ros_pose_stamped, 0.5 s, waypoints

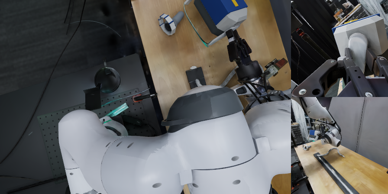R 511 265 224, -17 98 7, 73 17 -66, 30. Camera 181 98 900, -1 4 -100, 97 -24 -2
pose: {position: {x: 0.5110, y: 0.2647, z: 0.2236}, orientation: {x: -0.596, y: -0.332, z: -0.243, w: 0.689}}
gripper: {position: 0.0298}

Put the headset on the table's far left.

pose: {position: {x: 0.6220, y: 0.2758, z: 0.1308}, orientation: {x: -0.622, y: -0.267, z: -0.315, w: 0.665}}
gripper: {position: 0.0005}
